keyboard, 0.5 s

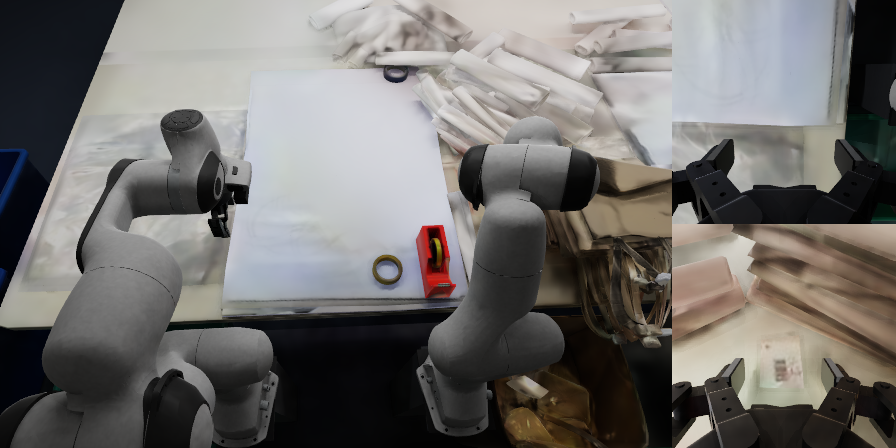R 566 1060 709, 47 85 26, 50 -1 -86, 66. L -269 795 470, -2 100 0, 3 0 -100, 85. Camera 1096, -1 87 50, 100 1 0

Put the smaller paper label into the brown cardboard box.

R> d5 f9 w3
